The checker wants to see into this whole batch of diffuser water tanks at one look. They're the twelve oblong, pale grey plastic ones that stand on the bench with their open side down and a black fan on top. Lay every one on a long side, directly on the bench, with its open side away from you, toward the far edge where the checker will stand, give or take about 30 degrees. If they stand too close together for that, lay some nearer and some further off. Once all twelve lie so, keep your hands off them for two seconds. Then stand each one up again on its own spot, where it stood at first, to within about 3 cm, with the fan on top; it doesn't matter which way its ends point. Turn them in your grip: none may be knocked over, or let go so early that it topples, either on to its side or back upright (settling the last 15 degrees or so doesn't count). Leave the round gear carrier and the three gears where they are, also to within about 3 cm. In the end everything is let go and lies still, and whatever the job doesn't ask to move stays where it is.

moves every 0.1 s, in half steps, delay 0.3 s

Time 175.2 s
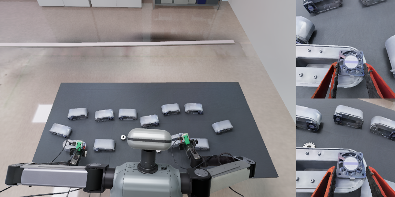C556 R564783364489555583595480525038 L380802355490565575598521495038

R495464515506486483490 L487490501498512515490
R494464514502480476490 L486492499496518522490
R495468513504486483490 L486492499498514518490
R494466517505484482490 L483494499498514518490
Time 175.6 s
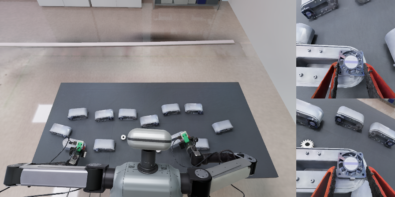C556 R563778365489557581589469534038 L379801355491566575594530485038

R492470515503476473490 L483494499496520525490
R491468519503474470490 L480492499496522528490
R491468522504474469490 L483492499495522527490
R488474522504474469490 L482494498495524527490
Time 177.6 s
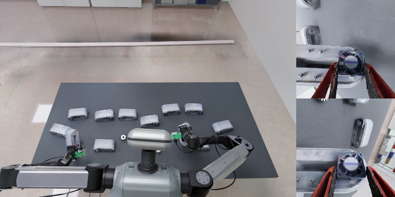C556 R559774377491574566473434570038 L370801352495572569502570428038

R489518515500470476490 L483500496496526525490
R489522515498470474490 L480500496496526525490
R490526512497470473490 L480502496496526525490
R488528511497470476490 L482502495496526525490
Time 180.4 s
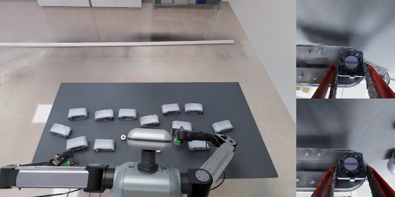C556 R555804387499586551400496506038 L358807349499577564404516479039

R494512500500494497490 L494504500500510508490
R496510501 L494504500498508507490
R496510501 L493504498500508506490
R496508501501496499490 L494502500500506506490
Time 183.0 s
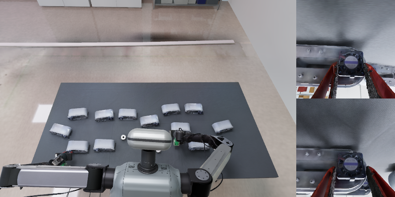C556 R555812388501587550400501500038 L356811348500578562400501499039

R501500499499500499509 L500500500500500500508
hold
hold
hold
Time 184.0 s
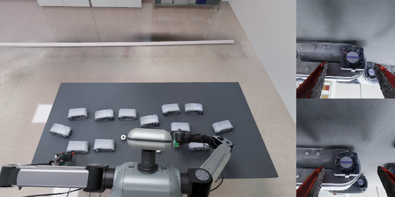C556 R553810385499587549400501497070 L356809346501578562400501499069

R504432499 L499430490
R506408495 L491418490
R504430502 L493446493
R507464510506502500500 L496476498
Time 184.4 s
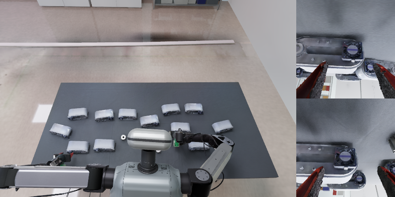C556 R553806384500587548400501498070 L356803344501579562400502500069

R507490505
R507498502 L506500500
R504498502 L504500502
R504498502 L504500502
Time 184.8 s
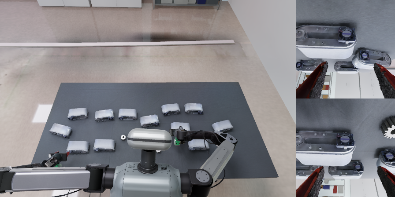C556 R553796383499587550400500498070 L354794343499579562400499499069

R504498502 L504500502
R504498502
hold
hold
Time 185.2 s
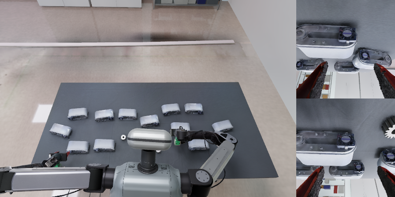C556 R553796383500587550400500498070 L354794343499578562400500499069

hold
hold
hold
hold
hold
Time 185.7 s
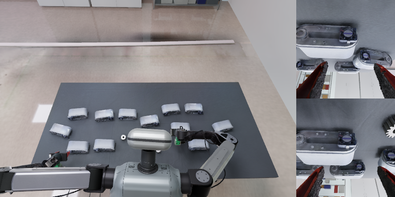C556 R553796383500587550400501499070 L355794343499579562400500499069

hold
hold
hold
hold
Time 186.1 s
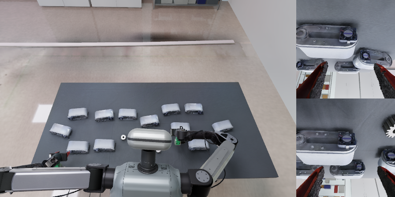C556 R553795383500587550400501499070 L355794343499579562400500499069

hold
hold
hold
hold
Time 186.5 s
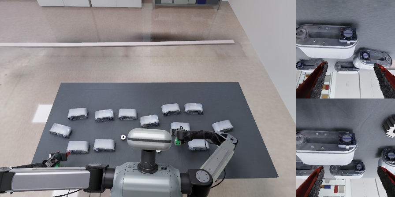C556 R553795383500587550400501499070 L355794343499579562400500499069

hold
hold
hold
hold
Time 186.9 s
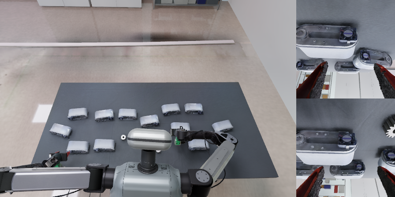C556 R553795383500587550400501499070 L355794343499579562400500499069

hold
hold
hold
hold
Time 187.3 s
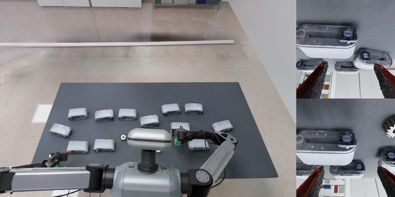C556 R553795383500587550400501499070 L355794343499579562400500499069

hold
hold
hold
hold
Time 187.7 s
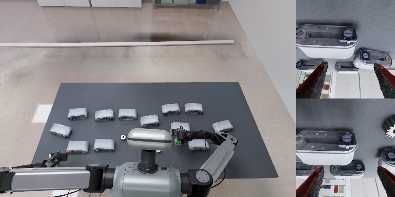C556 R553795383500587550400501499070 L355794343499579562400500499069

R499508499504500499488 L499508499500500500489
R499514499507500499488 L500516497500502500489
R498522491506502500493 L500520497500502500493
R498524489 L497518497
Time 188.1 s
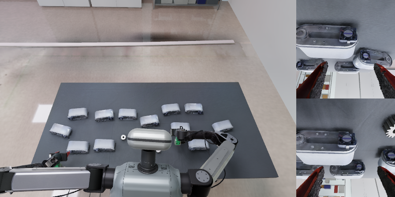C556 R554795384500586551400501499068 L355794343499579562400500499067

R496520490503500500500 L496516498
R496518493 L496514498
R498520491503500500500 L496512498
R498518491 L496512498
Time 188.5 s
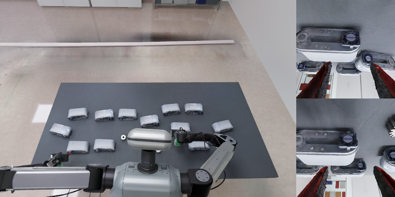C556 R554797384501584555400501500059 L356797343501578562400501500059

R498516491503500500500 L496510498
R497514494 L496510498
R497514494 L496508498
R497512494500500500500 L496508498
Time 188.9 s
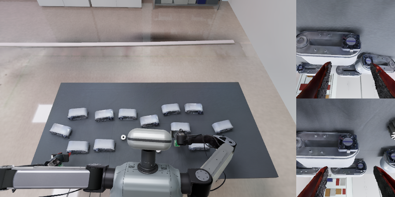C556 R554799384501582557400501500059 L356799343501578562400501500059

R496512496503500500500 L496508498
R497514494 L494508500
R499514493501502499500 L494508500
R497512494 L496508498499500501500
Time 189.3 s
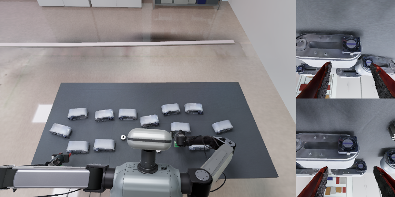C556 R554800383501581559400501500059 L356801343501579562400501500059

R497514494501500501500 L496508498
R493514495 L497508500
R497514494503500500500 L494508500
R499514496 L496508498
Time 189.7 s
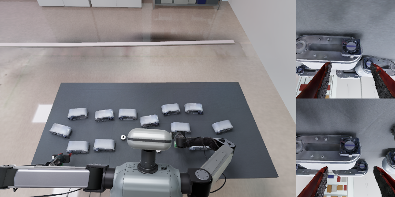C556 R554802383502579561400502502059 L356802343501579562400501500059

R497512494 L496504498
R499510496 L496502498
R499506499 L494500500
R499506499 L494500500
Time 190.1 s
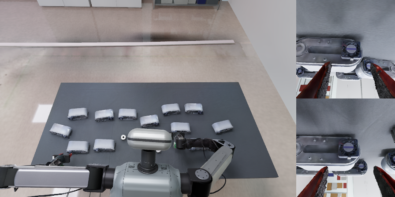C556 R554803383502578562400501501059 L356804343501579561400501501059

R499504499 L494500500
R499506499
R497504497
R497502497
hold
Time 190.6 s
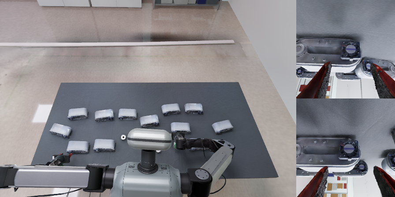C556 R554804383502578562400501502059 L356804343501579561400501500059

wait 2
R498508504 L500508503
R498516507 L500516506
R501520507 L504520507
R501518504499502501500 L504516507
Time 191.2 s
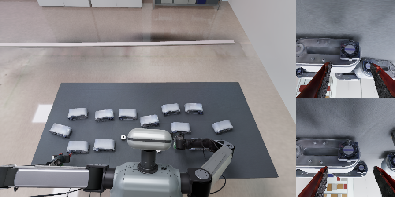C556 R554804382502578562400501502059 L355804343500579561400500500059

R501516504 L504514507
R501514507 L501512507
R500512508 L502512509
R501512507 L502510509
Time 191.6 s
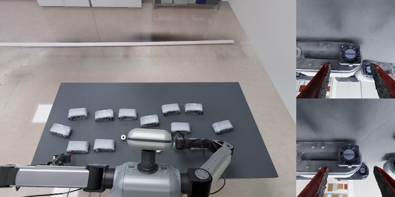C556 R554807384502579562400501503059 L356807343501579561400500500059

R500510506 L502510509
R501510504 L501508507
R500508506 L501506507
R501506507 L502504509
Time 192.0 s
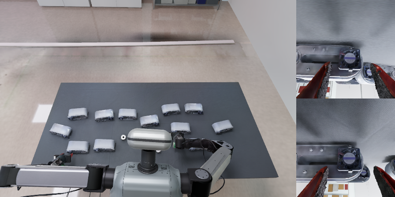C556 R554809385502579562400500503059 L356809344500579561400500500059

R501506507 L502504509501500499500
R500506506 L502504509
R500506506 L501504507
R500506506500502500500 L502504509
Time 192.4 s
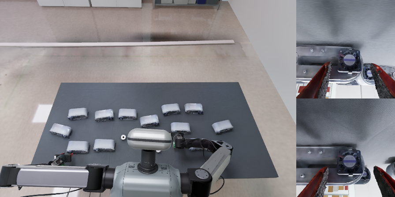C556 R554811386502579562400500503059 L355811345500579561400500500059

R501506507 L502504509
R501504504 L503504506
R501502504 L503502506
R501502507 L502502509
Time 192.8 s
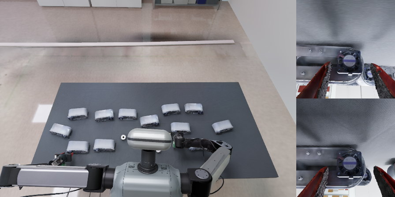C556 R554812387503579562400500503059 L355811347500579562400500500059

R501502510 L502500509
R501500510 L504500510
R501500507 L502500509
R501500504 L503500506
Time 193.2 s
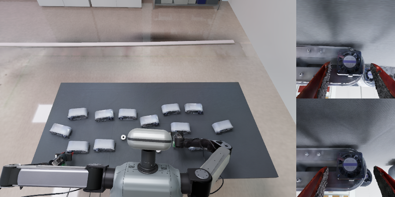C556 R554812388503579562400500504059 L355812348500579562400500500059

R501498504
R500498503
R500498503
R500498503
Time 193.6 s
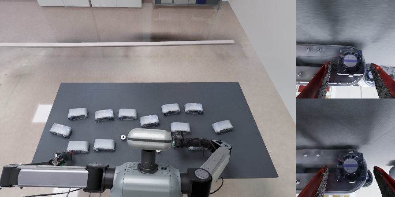C556 R554813389503579562400500504059 L356812349500579562400500500059

R500498503
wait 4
R500500500500500500460 L500500500499500499460
R501500501500500500460 L500500500499500499460
R500500500500500500460 L497500500500500500460
R500500500500500500463 L497500500501500501462
R501500499500500500463 L499500499500500500462
R500500500500500500463 L500500500500500500462
